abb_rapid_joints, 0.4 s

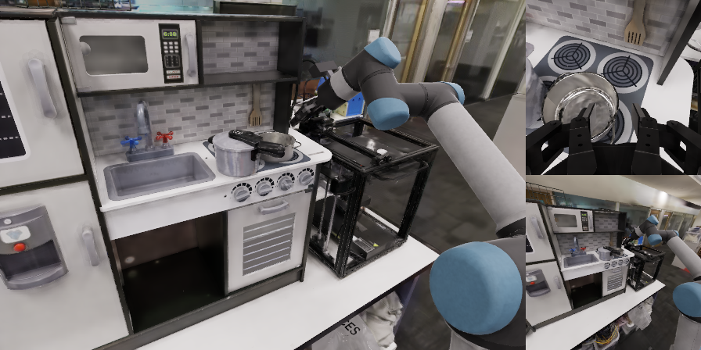R joints -205 -74 48 -103 -66 -26, 726 -79 636, 69 13 -71, 17 -98 0, 40. Camera 143 555 920, 66 -57 -48, -63 -77 4
MoveAbsJ [-204.8,-73.9,48.0,-103.4,-66.2,-26.1], vmax, fine, tool0;
g_MoveTo 39.7;

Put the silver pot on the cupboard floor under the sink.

MoveAbsJ [-202.6,-70.2,49.9,-109.7,-67.6,-24.2], vmax, fine, tool0;
g_MoveTo 39.9;
